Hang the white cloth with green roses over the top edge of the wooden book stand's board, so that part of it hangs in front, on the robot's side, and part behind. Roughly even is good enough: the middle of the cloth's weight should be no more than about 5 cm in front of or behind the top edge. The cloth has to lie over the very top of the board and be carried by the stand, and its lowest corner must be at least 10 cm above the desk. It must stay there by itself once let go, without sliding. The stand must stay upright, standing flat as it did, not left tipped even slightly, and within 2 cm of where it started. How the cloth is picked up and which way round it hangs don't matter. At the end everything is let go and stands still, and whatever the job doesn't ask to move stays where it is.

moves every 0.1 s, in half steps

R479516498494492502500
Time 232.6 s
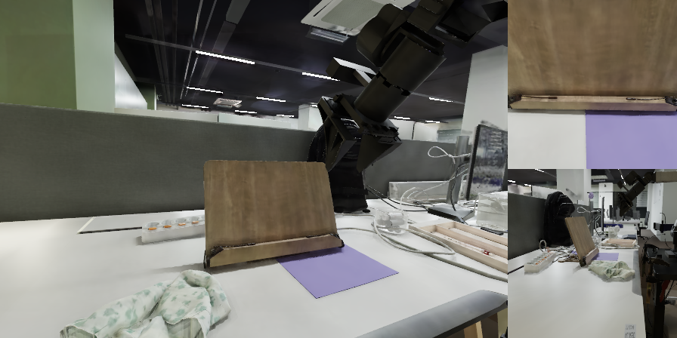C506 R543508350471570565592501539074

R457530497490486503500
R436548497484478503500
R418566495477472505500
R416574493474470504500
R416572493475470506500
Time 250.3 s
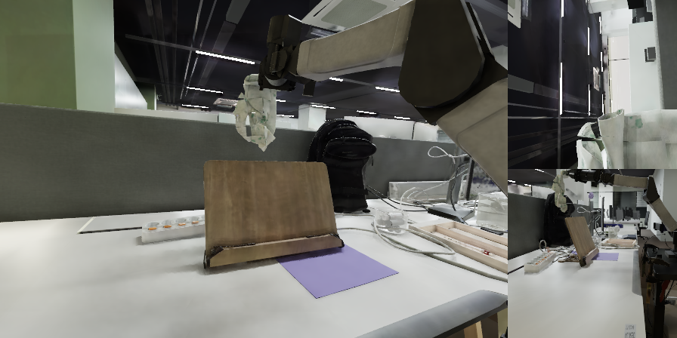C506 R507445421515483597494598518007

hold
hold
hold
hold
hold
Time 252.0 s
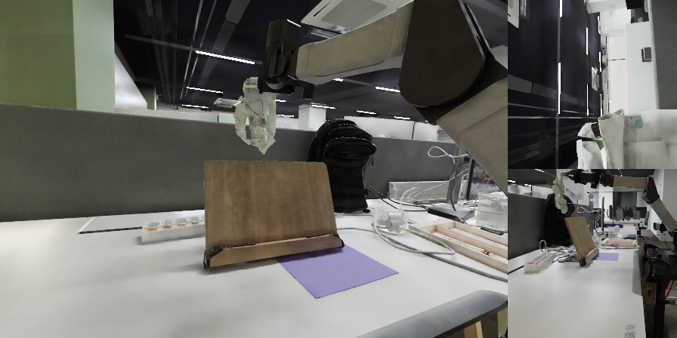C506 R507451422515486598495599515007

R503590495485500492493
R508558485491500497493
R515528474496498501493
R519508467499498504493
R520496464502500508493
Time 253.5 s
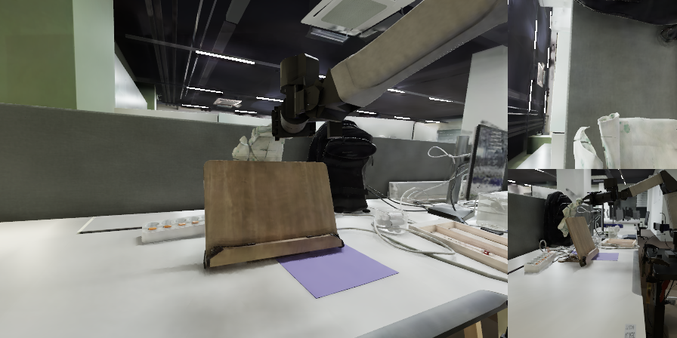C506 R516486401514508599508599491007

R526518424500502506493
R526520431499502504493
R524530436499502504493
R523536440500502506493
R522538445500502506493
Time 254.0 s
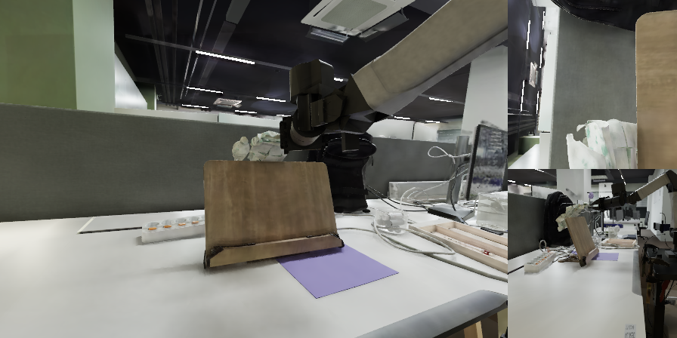C506 R521495389514512598510599487007

R518548452
R514552460502500506493
R512546465502500506493
R509552474502500506493
R503556482502500508493
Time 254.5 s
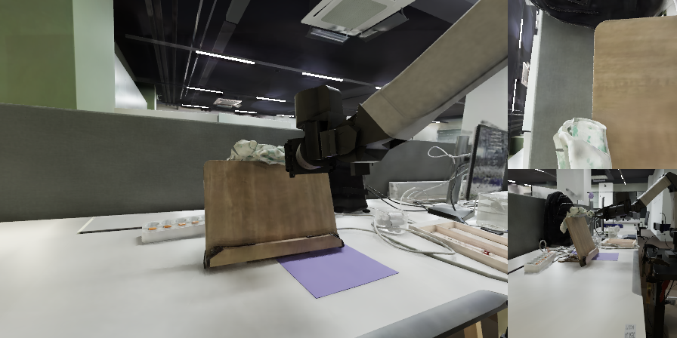C506 R523507384514513598510598485007

R502558487502500506493
R497576499
R495578504
R494570508
R498550501
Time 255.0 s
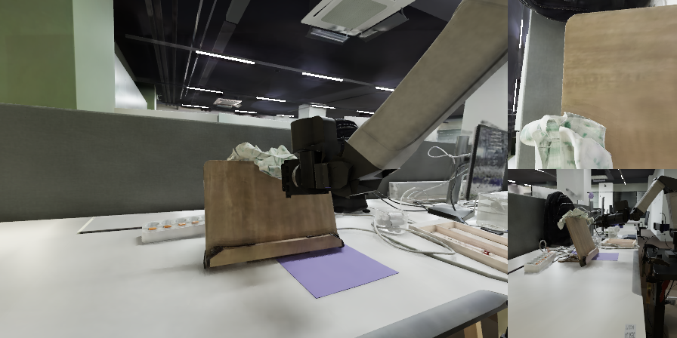C506 R522517385514513598510598485007

R501538502
R501534502
R501538504
R499540503
R499534503
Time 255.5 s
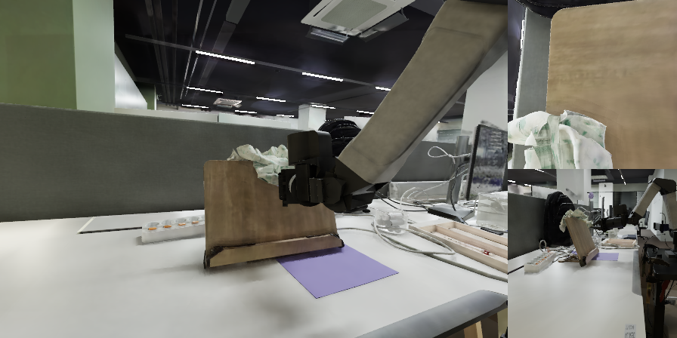C506 R521523387514513598510599486007

R499530503
R499528504
R500528506
R501520504
R501514502
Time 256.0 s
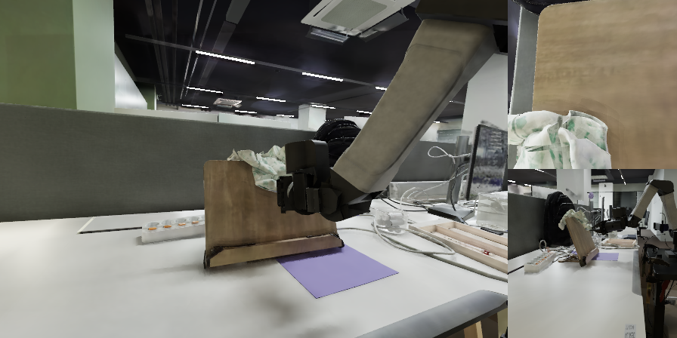C506 R520526387514513598510599486007

R503508501
R503508501
R503510501
R503510501
R503510501
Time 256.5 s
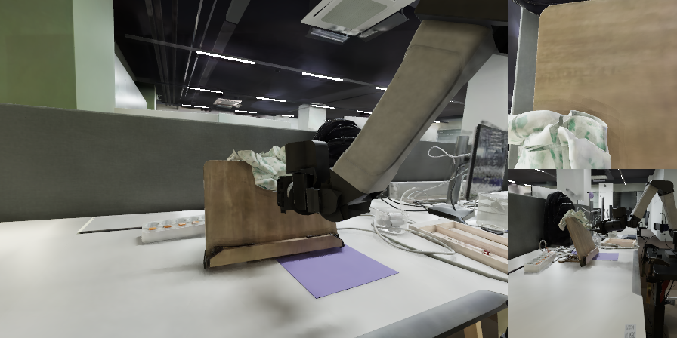C506 R520526387514512598509599486007

R503510501
R503508501
R504506501
R504506499
R502504499
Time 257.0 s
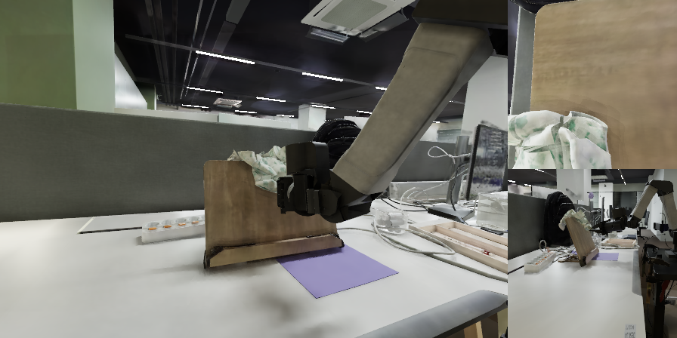C506 R520527388513513598508599486007

R501504497
R501504497
R501504497
R501504497
R501504497
R501504497
R501504497
R501504497
R501504497
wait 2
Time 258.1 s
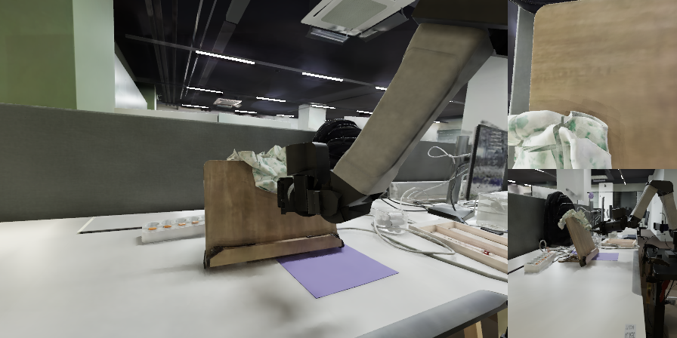C506 R520527388513513598509599486007

hold
hold
hold
hold
hold
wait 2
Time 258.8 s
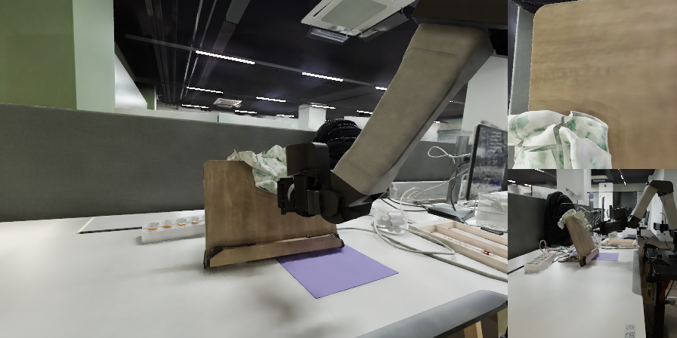C506 R520527388513513598509599486007

R500500500498502501530
R500500500498500501530
R500500500497500499527
R500498500500500500505
hold
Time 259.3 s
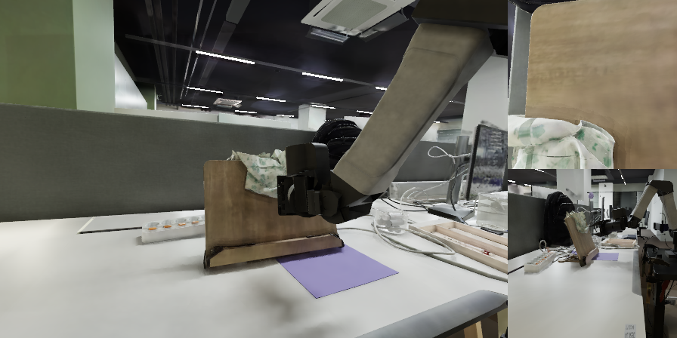C506 R520528388513514598509598485038

R500494500
R500496500
R500496500
R507492483
R512490467
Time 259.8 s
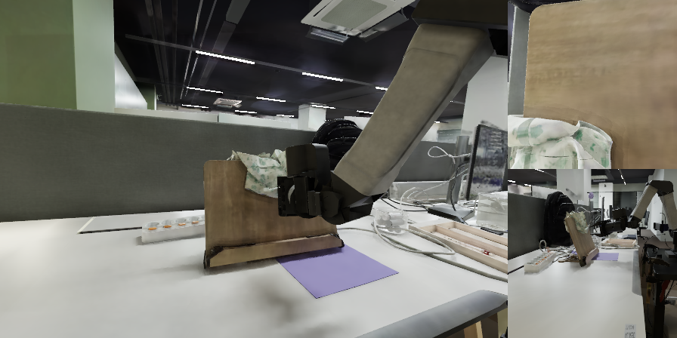C506 R521529386514515598510598483037

R524484442
R527464428506502505500
R516454445508502506500
R510454446509500508500
R511464450506500506500
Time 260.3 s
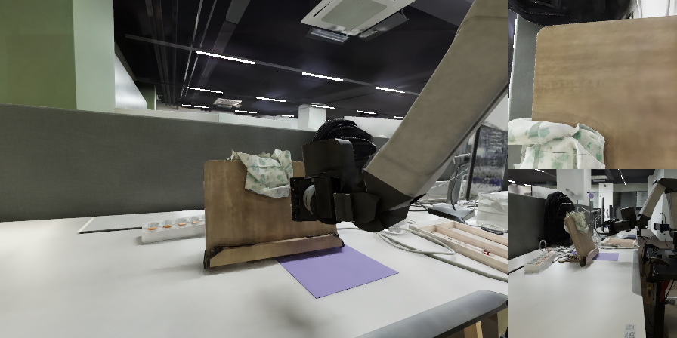C506 R527527375514516598510598483037

R516476445
R509478462
R507480468
R507484470
R509488468
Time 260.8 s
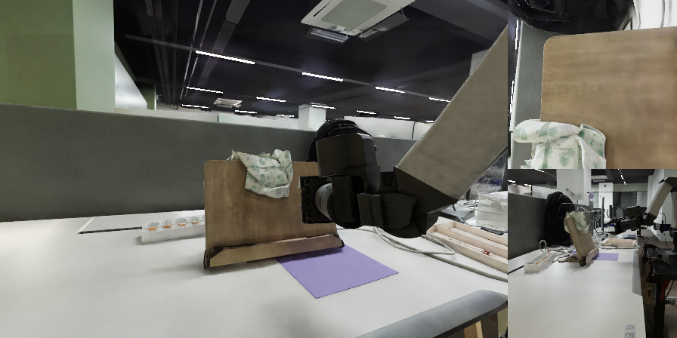C506 R530525368514515598509598484037

R505486471
R503486476
R503488476
R503488476
R503488476
